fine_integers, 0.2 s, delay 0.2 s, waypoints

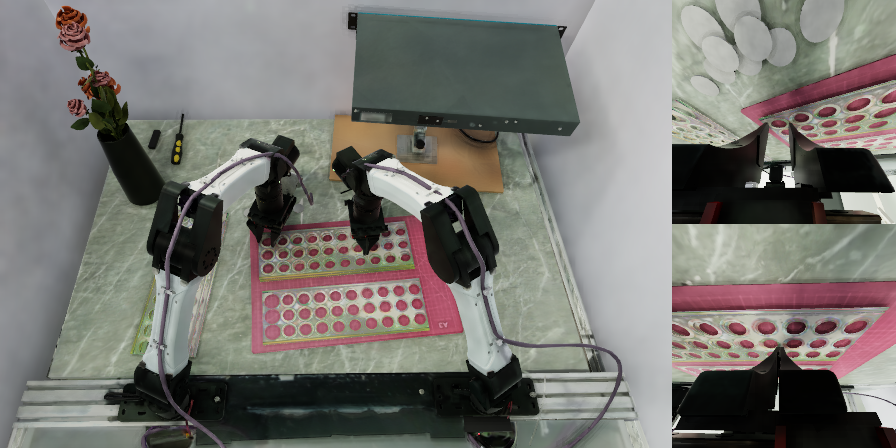R 331 -86 20, -1 -1 -100, 9 -100 1, 0. L 358 143 21, -3 2 -100, -35 -94 -1, 30. Camera -170 6 949, 52 -2 -85, -2 -100 1
33144,-8595,1958,31297,1333,-150,0,35764,14253,2129,-30802,5511,434,3036

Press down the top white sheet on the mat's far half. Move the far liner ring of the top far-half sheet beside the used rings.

32959,-8748,1654,31303,1370,-212,0,38970,15074,6225,-30909,5065,-1369,2042
